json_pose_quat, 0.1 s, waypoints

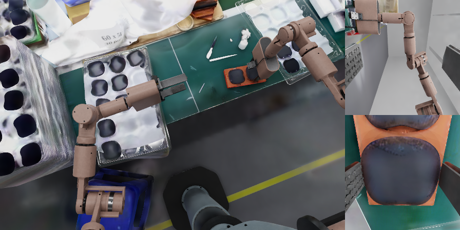R 572 -448 43, 0 0 -100, 99 -16 0, 76. L 543 -56 335, 0 -100 1, 0 1 100, 82. Camera 294 69 1099, 20 -7 -98, -35 -94 0
{"right": {"position": [0.572, -0.448, 0.043], "rotation": [0.001, 0.762, 0.648, -0.001], "gripper": 0.076}, "left": {"position": [0.543, -0.056, 0.335], "rotation": [0.711, 0.703, 0.001, -0.001], "gripper": 0.082}}

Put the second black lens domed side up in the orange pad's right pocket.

{"right": {"position": [0.571, -0.449, 0.033], "rotation": [-0.002, 0.765, 0.644, -0.003], "gripper": 0.073}, "left": {"position": [0.544, -0.056, 0.333], "rotation": [0.710, 0.704, 0.001, 0.004]}}
